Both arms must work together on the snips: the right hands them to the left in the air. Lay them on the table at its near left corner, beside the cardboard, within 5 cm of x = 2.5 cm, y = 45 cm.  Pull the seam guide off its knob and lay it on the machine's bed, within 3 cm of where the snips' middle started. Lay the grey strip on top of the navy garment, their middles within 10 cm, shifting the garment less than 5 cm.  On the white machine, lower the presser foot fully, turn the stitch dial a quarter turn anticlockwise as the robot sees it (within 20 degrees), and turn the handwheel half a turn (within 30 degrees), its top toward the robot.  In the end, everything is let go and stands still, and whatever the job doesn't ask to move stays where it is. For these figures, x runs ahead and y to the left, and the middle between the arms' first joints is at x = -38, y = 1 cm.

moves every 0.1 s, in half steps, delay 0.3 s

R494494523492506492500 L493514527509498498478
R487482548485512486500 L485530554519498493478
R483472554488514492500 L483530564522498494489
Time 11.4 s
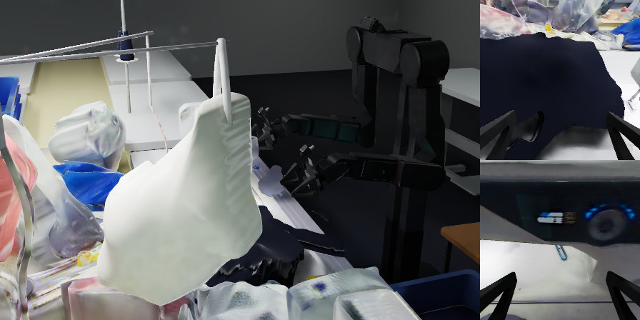C519 R510676789411539476475503597099e622672830 L537675678410536475473500596094e656672702

R478460550485514494500 L479536571522500494479
R482466553482514489500 L479538569522498494478
R479464554487512494500 L478534565521500493489e478502521
R479466554488512492500 L477532568521500493479e475502514
R479468561485514488500 L475532568519502493479
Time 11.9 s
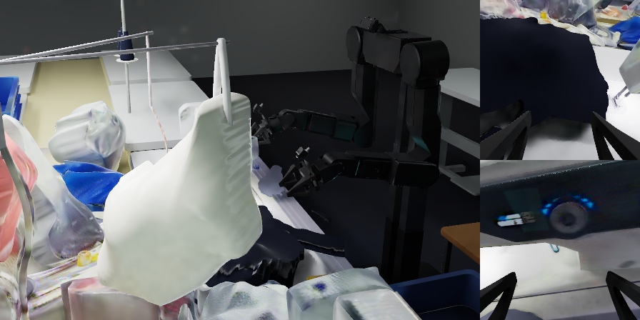C519 R508675799415549480488518598099e621672830 L535681689412542478470487594052e653673709

R477466554488512492500 L479532561519500493490
R478464558488514492500 L473534569522500494486
R478470567481516487500 L467536570522500494485e462500509
R479470554487512494500 L471528552516500494492e467500485
R476470558489514493500 L468526549510504494494
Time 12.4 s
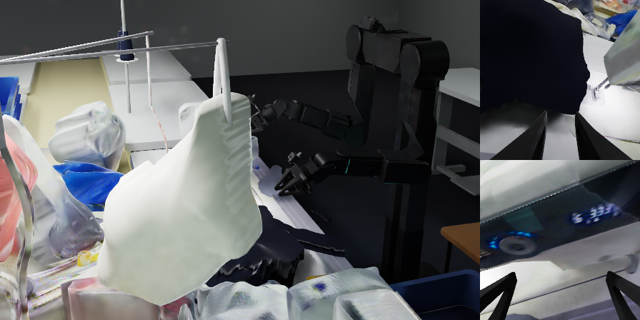C519 R505671812421558483502531595099e615672830 L531688702415550483467473590024e648674715

R481480563481516485500 L464532540514500495494
R477474556488512492500 L469530537514500495500e463498492
R475476562490512491500 L467526539514500493500e458496487
R481486563484514483500 L461528535510504494500
R477482556488512491500 L467524524509500496500
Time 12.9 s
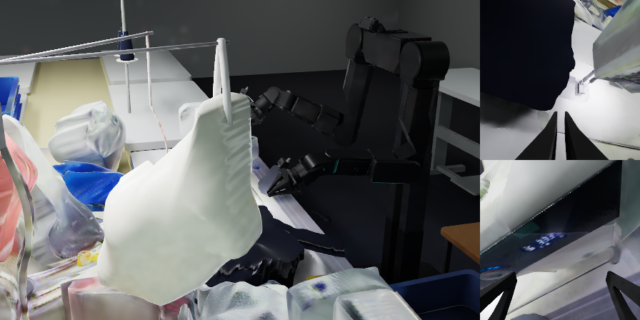C519 R501666826426565484519544588099e606670833 L523695713417555490463460584008e640674716

R476476558488512492500 L469528531510500494492
R481486563482516483500e459472553 L462530540514500493492e451492489
R478484558489514489500e465470561 L467524530512500495500e453492475
R478476565494510490500 L479508515497506497500
R479484554481512485500 L499510504
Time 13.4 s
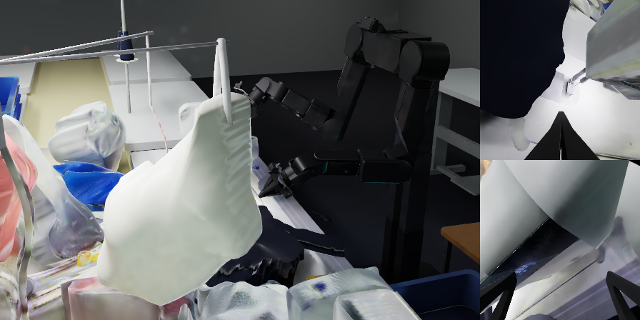C519 R498664838434572481536553576099e597667837 L516700718419558494460452578000e633673715

R477486546484510490500 L503512505
R475478562487514488500e467454570 L502510507e495498474
R473482567482518483500e464442581 L501510504e492496469
R478484560497508487500 L498502501496504499500
R468482543487510488500 L496498501
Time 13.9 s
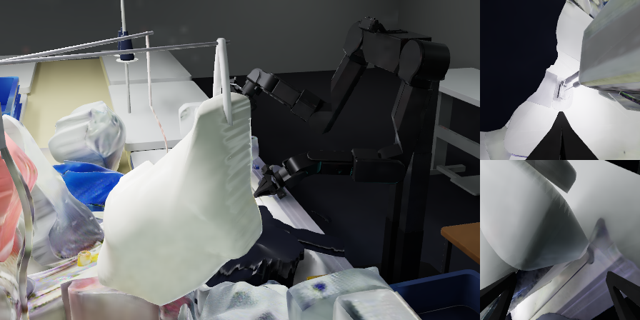C519 R494661852442578478553557563099e587659849 L514701720419559495461453579000e628672712

R464490542477514479500 L499502504
R467488537487510488500e466444551 L500502506e492496475
R463478546491512489500e464432557 L499500504e491496471
R462490550488514476500 L498498499496504501500
R463492531487512486500 L502502494
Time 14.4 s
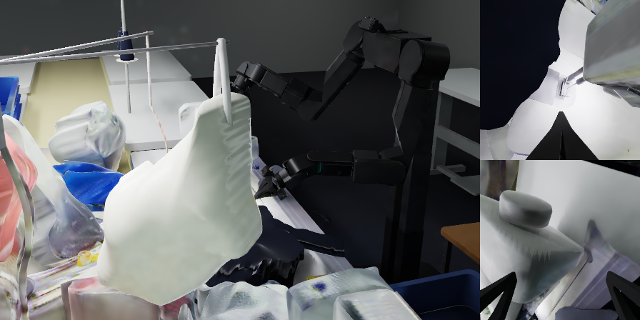C519 R486657862447580473564559549099e578649859 L514701720420559495460452578000e627672709

R457488520487512488500 L503502497
R460500518484512481500e453432520 L503502497
R456490517485512486500e453426522 L503502497e495496474
R473490522497510489493 Le493496473
R477500502494508492493 L497494503
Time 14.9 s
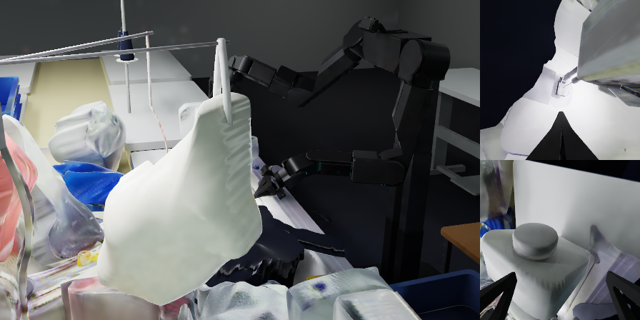C519 R477657866458584466577553535099e568636865 L514701720419559495461454580000e626671706

R479510486492504492500 L495494503
R479504478491502494500e477468500
R481500485495502495500e483466508
R489498503502502494500
R489492511499506498500 L501502504e494496484
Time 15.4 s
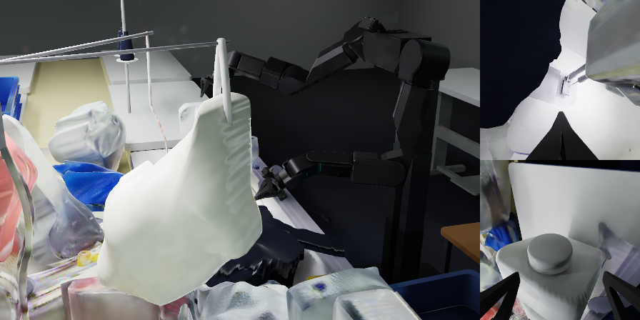C519 R470656865461584463583550526092e560626865 L514702720420559495461454580000e625671703

R486492505496506499500 Le495496482
R486494496497504497500 L499498496
R490496497e492478506 L501500496
R495498497e498484508
R502498507
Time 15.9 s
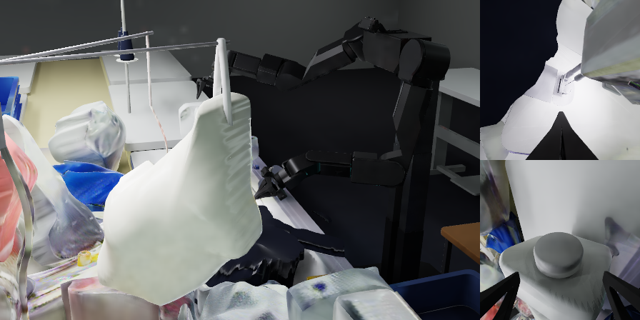C519 R468656865463586464585547523092e556621865 L514702721420559496461454580000e624670702

R500494515
R499494512
R499494510
R500492508
R498494506
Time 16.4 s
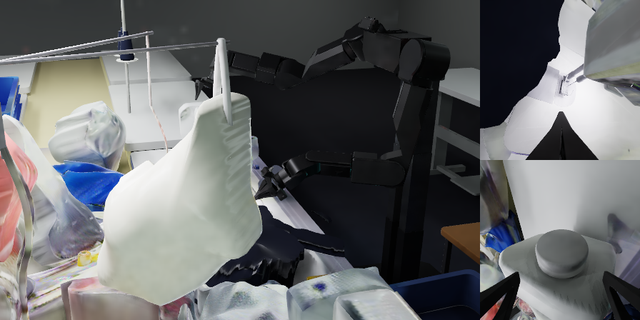C519 R467657863464586463586546523092e555619865 L514702720420559495461454580000e624670701

R498494501
hold
hold
hold
hold
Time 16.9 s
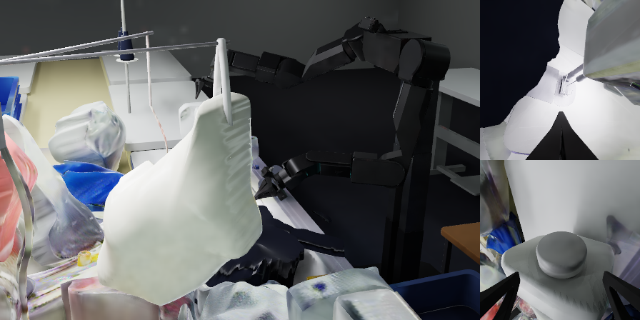C519 R467656864464586464586546523092e555619865 L514702720420559495461454580000e624670701

R491520494 L486500496
R485534488 L476500496
R487540480 L471502492
R491530473494498498500 L486512496
R492524477494498498500 L494518498
R490520485 L492516500
R491522481 L487512501e481494493
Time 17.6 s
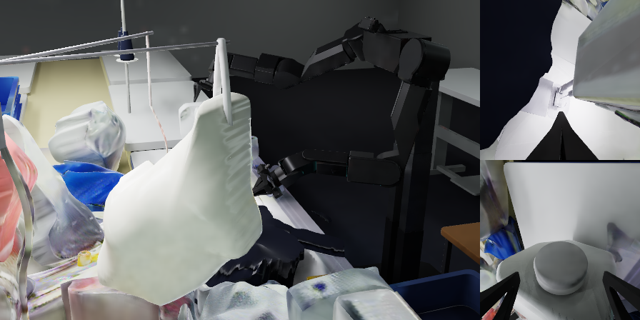C519 R465661864464586465586546524092e554619863 L509699719418557495463454580000e620669700

R492522477 L489508503e481492493
R494520478 L491508504
R493518479 L495516497
R491516479 L495518495
R494514478 L495514497
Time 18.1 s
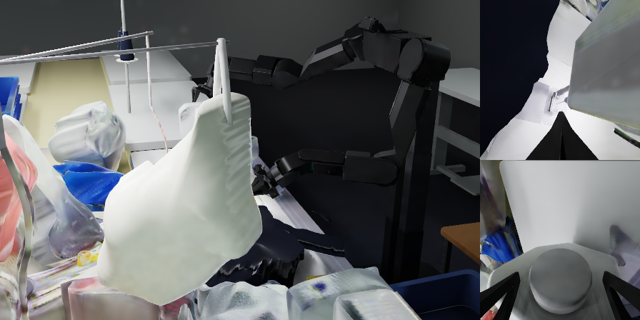C519 R463665864464587466586545524092e552619861 L506699720418557496463453580000e617668699

R496510478 L496510499
R496506482e499496502 L500510500
R498504485e499496502 L502512501
R501504496 L502512501
R501504498 L502508501
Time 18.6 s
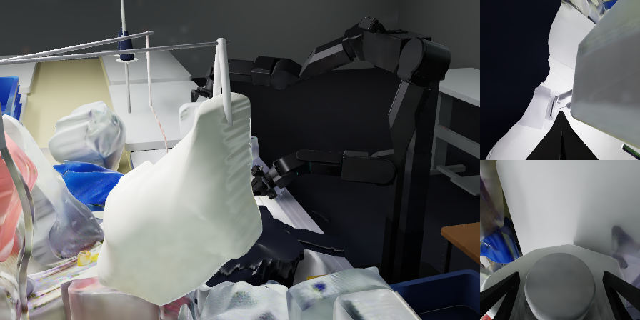C519 R462667861463585463585547522092e551618860 L505700719419558495462453580000e616667699

R501504498
R502504494
R500500494
hold
hold
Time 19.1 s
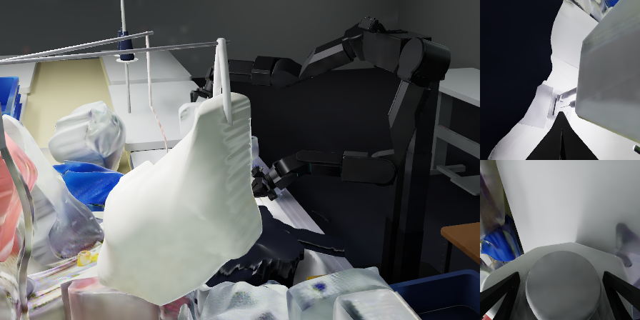C519 R462667861463586464586546523092e551618860 L506701719419559495461454580000e616667699

R501502498500500500471 L491508502
R500502500500500500471 L482516504
R500500500500500500485 L485512502
R501500498498500499493 L488510499
R501500498499500502493 L488512497
R501500498499500502493 L490512497
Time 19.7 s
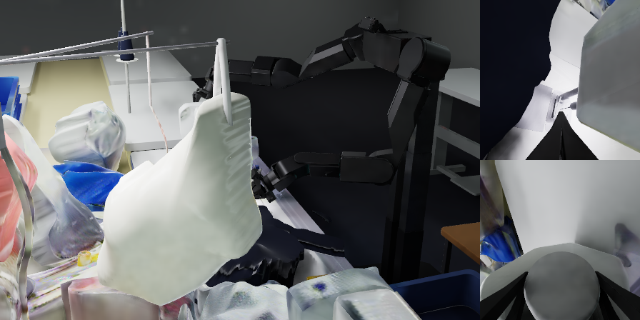C519 R462667861464586464586546523071e551618860 L504704720420559495462454580000e614667700

R497496497495500517490 L494508498e490494491
R496496499491500533490 L496506499e491494487
R497496497489498542490 L497506497
R499496498491500541490 L498510493
R499496498491502539490 L499512496
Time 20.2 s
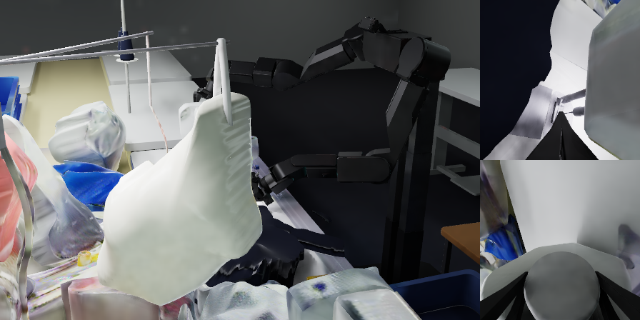C519 R462667861455580461580556521071e555623861 L502706720419559495461453579000e612666700

R499498496491500541490 L499516496
R499498496491500541490 L501512496
R499498498491502539490 L502508494
R499498498490502539490 L501506496
R499498498490502539490 L501506496
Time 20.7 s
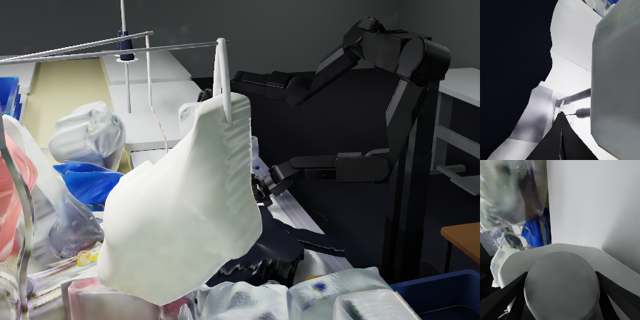C519 R461667861430553453554583514071e568638862 L502708720419558495462453579000e612666699

R501504498490502537490 L501506496e493494486
R502504499490502537490 L501506496e494494484
R502506499491500535490 L502506494
R501506498491500535490 L501506496
R501506498493500519490 L501506496
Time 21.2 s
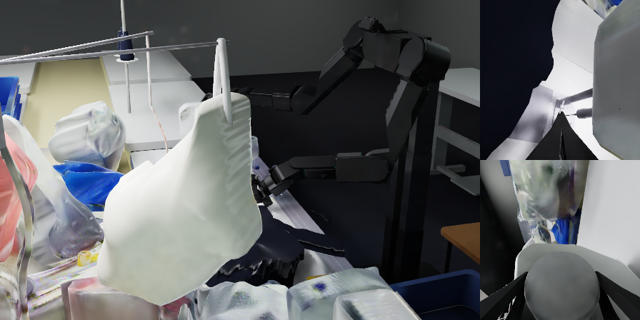C519 R461666861415520451520598505071e574647858 L502708720419558495461453579000e611665699

R501508498 L501506496
R501506498 L501506496
L501506496
L501506496
R501504498 L501506496
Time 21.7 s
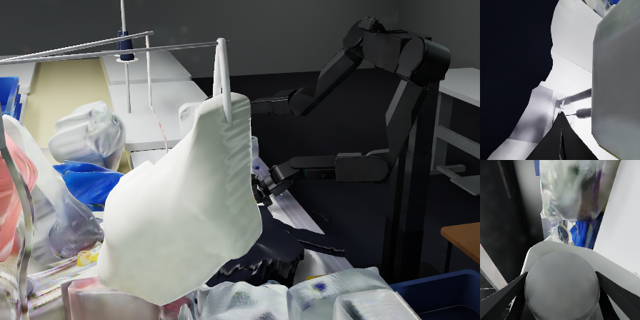C519 R461665861413504450504600501071e573648856 L502708720419558495461453579000e611665698

L501506496
R501502496 L501506496
R499502496 L501506496
R501502496 L501506496
R501502496 L501506496
R501502496 L501506496
R501504496 L501506496
R501504496 L501510496
R501502496 L501512496
R499502496 L501514496
R501504496 L503514497
R501502496 L503514497
L503514495
R501504496 L503514497
R501504496 L503514497
R501504496 L503514497
R499502496 L503514497
R501502496 L503514497
R501502496 L503514497
L501514496
R501506496 L503514497
R501504496 L503514497
R501504496501498498518 L511490497
R501502496500498500518 L519466499
R498500499502502501513 L544458508
L562464515498502508500
L581480524
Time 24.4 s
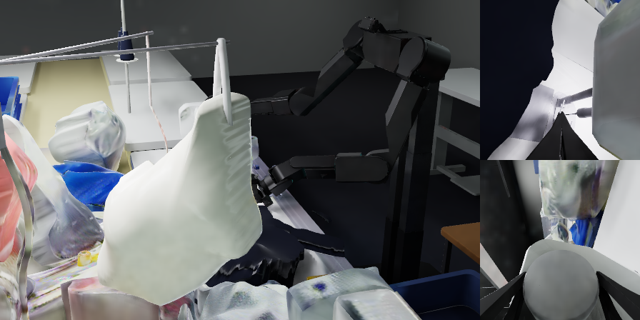C519 R461666860414504449505600501086e573648856 L503707719421561494459454579000e613666698

L555488517
L544478520497512505514
L551474524493520504506
L554478523495520505500
R500502500505500483500 L548494530493526502500
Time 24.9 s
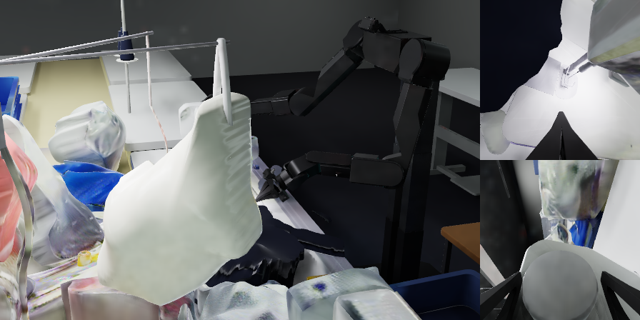C519 R461666860414504450504600501087e573648856 L516703723420560496462455581002e624669695

R500502500509500467500 L534490534489534503506
R502488501515498469500 L524484533486536505508
R499486502515498467500 L517486529486536505506
R499486502513498466500 L509484529488538505506
R499488502513496466500 L505484526488536507500
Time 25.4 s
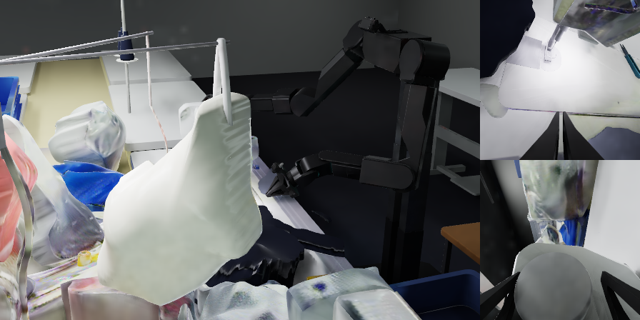C519 R461668860416524451525597504087e573647857 L527703730421560512483461591007e628668687

R496486501513498466500 L508486525486536505506
R495490503514498464500 L511492530485538502500
R496490501513498466500 L509490527486536505506e482482474
R494490500511498466500 L508494523486536505505e481484478
R498496501510500463500 L512498524487534503506
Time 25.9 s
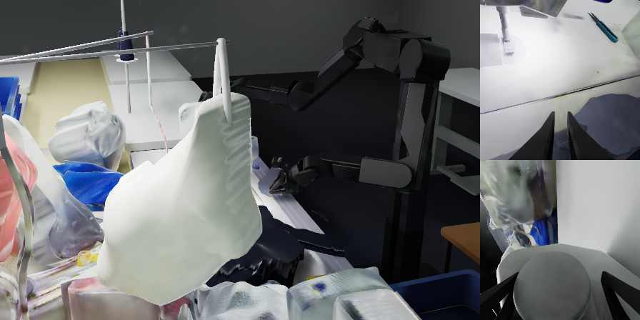C519 R462668861431557455557581514088e568639861 L529701739428561532516470594015e625663678

R498500501510500461500 L509502519484534504500
R499502502509500461500 L507502519484536504506
R499504502509500459500 L509506519483534502505
R501506502505500474500 L509504519485534502506
R502508501499502489500 L511504522485536502505
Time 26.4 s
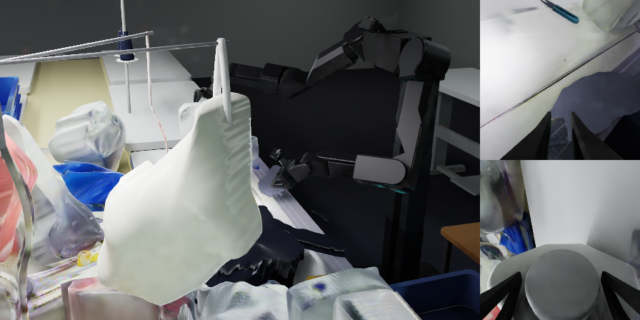C519 R462666861454580462580556522088e557626862 L532699748439563549547479585023e618658673

R508516502499502496475 L509506519485534502506
R506510502499502498475 L509506519485534502505
R502502501498500501488 L509506519485534502506
R498500499498500501493 L508504523485536502505
R498500499499500502493 L507504527485536502506
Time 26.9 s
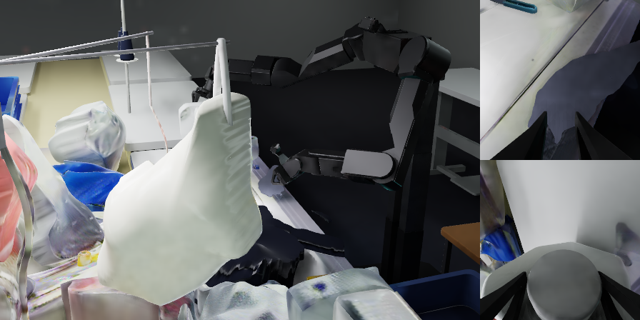C519 R462667861464586464586545523071e551617860 L535700756458568560575489565033e606651671

R500500500500500500493 L507500535487536503500
L509502536487536503506
L508504531487534503505
L502504517491520502500
L502504515491518502500
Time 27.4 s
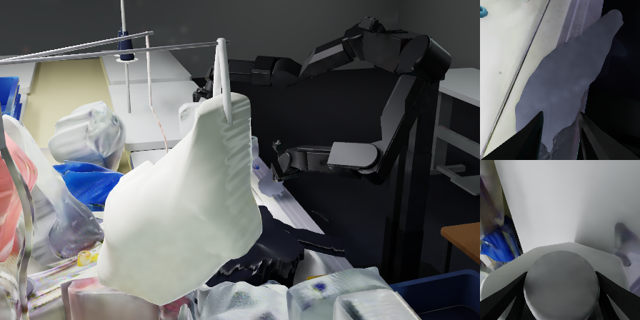C519 R462667861464586464586546523071e551618860 L538700762476574563591495541040e596646672

L510506515491522502500e478492519
L505502520491522504500e475492522
L502498517496512501500
L499500512495512503508
L506502510493516502508
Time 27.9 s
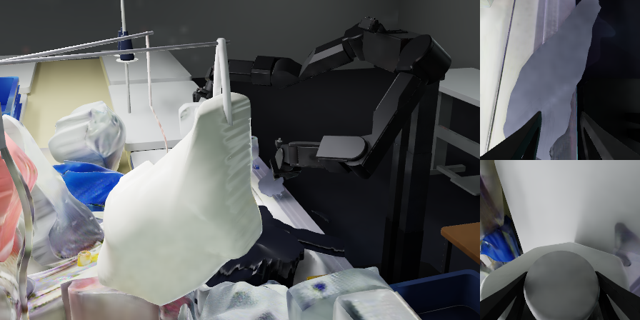C519 R462667861464586464586546523071e551618860 L540701766488578561597498523042e589642676

L507502514491518502500
L505498520493520502500
L502500515496514501500
L498502506
L502504501
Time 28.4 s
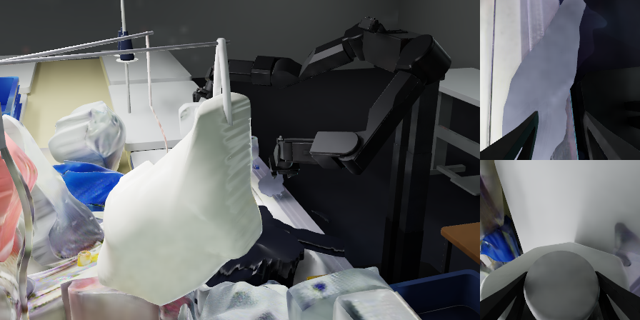C519 R462667861464586464586546523071e551618860 L541700770496581558600499509049e584640680

L504504501
L504502501
hold
hold
hold
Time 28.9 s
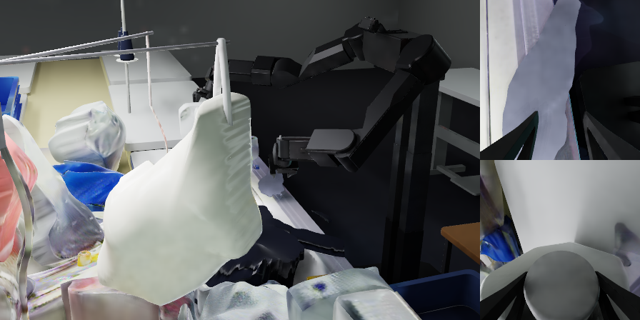C519 R462667861464586464586546523071e553620861 L540701770496582558600499508049e581639683

hold
R498498499493500517490 L498518514502500494500
R496498499489500534490 L497536526501500488500
R497496497489500542490 L493546525499498487500
R497496497491500541490 L493542517499498489500
R497496497491500541490 L494536500498496493500
R499500498491502539490 L495530497497496497500
R499500498491502539490 L488518492
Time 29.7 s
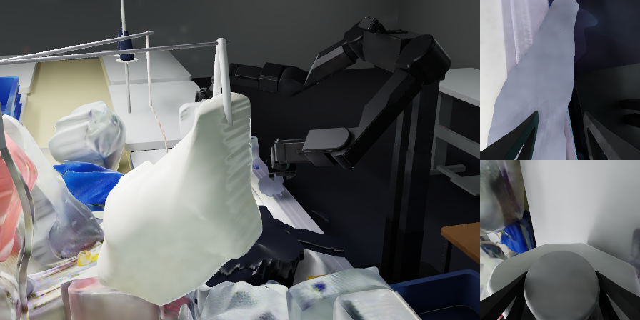C519 R462667861444571457571568519071e561630863 L540707776503580559600492506049e579639689

R499500498490502539490 L474514489
R500502500490502537490 L476520483494498509500
R500504500490502537490 L480524480493496519500
R500504500490500537490 L500518485497498510460
R501506498489500534490 L514516485498498499460
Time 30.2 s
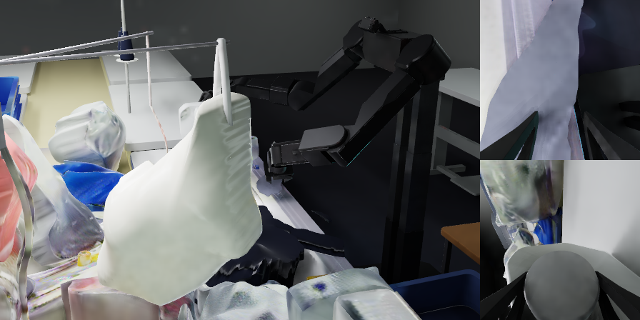C519 R461666861421538452538592510071e572643860 L534709776498581559600498507049e577638693

R501506498489500534490 L515516492497500495465
R500506500488500536490 L513518489497498495485
R500506500493500519518 L510520486497496495491
R500510500498500499518 L510520486497498495491
R498504499499500498513 L510520486497498495491
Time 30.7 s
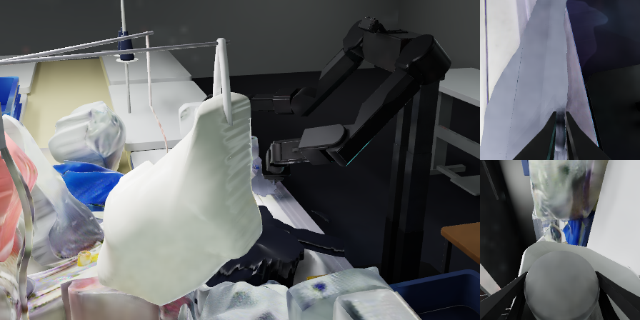C519 R461665861413505450505600502071e575648857 L534709776495580559600502506010e577638692

L508518486
L508518486
L508518486
L508518486
L508518486
L508518486
L512490485
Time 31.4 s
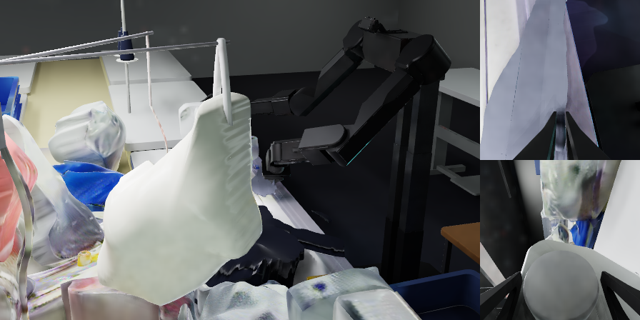C519 R461665861413503450503600501087e573648856 L534709776495580559600502506010e577638692

L519464482
R502504501505500483500 L518438486
R502504501509500465500 L510416501505500503492
R502484501517498469500 L507396514511502507492
R504486499516496473500 L507390514512502509492
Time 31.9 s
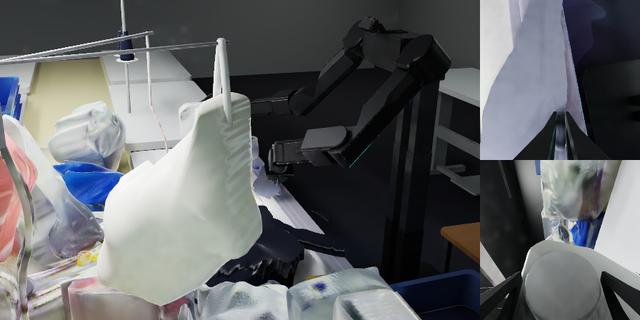C519 R461668860414509450511599499088e573647856 L538708770498584553600497509009e579638688

R501484498510496484500 L502414509510502509492e511498474
R500486500510498486500 L498418491509498506492e515496467
R499490502510498478500 L500414484507494504492
R498488499510498478500 L508412477507496506492
R498488499510498480500e479480503 L505412474508494508492
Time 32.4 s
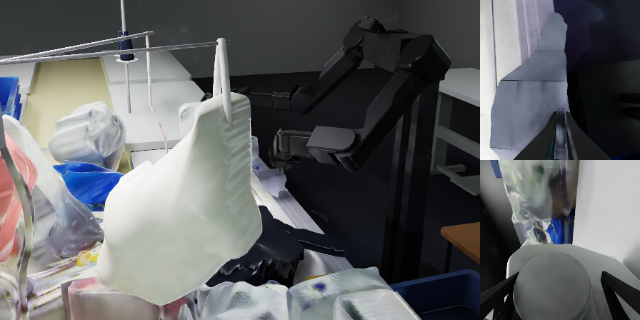C519 R462668861420536452537593507088e573645859 L540692768496584554599497511009e584637678

R498488501510498480500 L504408476508494508492
R496488501508500479500 L506406471508494508492
R498492499508498488500 L499430487508498508492
R496490499506498487500 L500428485506498508492
R499494502506498479500 L500420477504494507492
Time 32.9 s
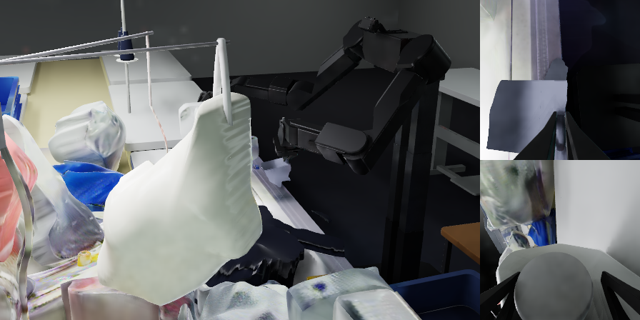C519 R462668860431557455557581514088e568640860 L544679758492584554598496519009e589635668

R496488499508498479500 L501402467505494512492
R496488501505500489500 L496426478506496510492
R498492501506498487500 L498428485506498510492e510486478
R501502502506498477500 L506420479504496507492e514482473
R499502502506500477500 L505412472508494510492
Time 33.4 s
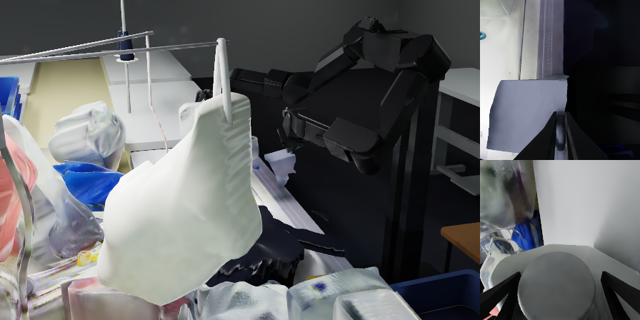C519 R461667860440568458568571518088e562633861 L545668750488584554597497526009e593632659

R499502502504500485500 L504434478506496510492
R503506503504500486500 L500438485504498509492
R505506505504500486500 L503438490504500507492
R503506503504500486500 L497436487503498511492e497460474
R503506503503500488500 L495444488504498509492e497458474
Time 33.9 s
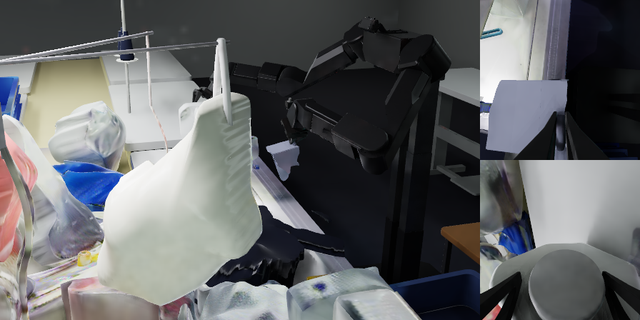C519 R461666860452579461578558521088e556626861 L548658744486583553595496531009e597628653

R503504503503500490500 L502452492502502509492
R503504503502500492500 L506464502502502507492
R503504503502500494500 L508466502503502505492
R503504503502500494500 L504464499502502507492
R501504502502500494500 L502460499504502507492e496466484
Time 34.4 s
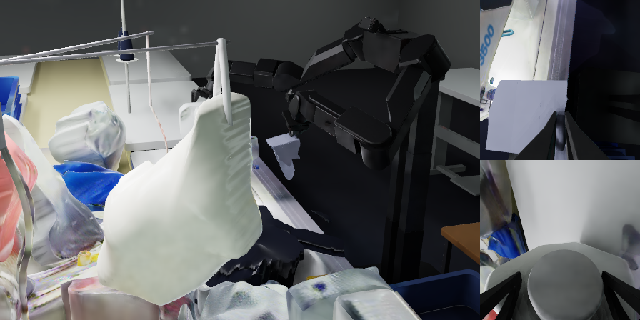C519 R462667861459583463583551523088e553621860 L547651740482583553594498535009e598623649

R502502501502500494500 L502460499504502507492e494464484
L501468498500504508492
L504476509502504507492
R501504498 L505478512503504505492
L505478512503504505492
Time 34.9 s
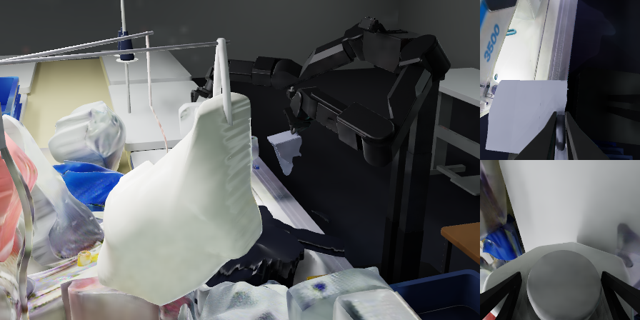C519 R462667861462585464585547523088e551619860 L547648737481583552593498537009e598619647

L505480512503504505492
L505478512503506505492
L502482509503504505492
L498488506
L499494504
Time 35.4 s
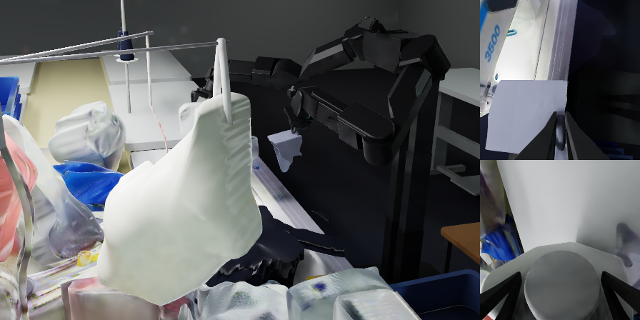C519 R462667861463585464585547523088e551619860 L548647738481582553593499536009e598619646

L499496502
hold
hold
hold
hold
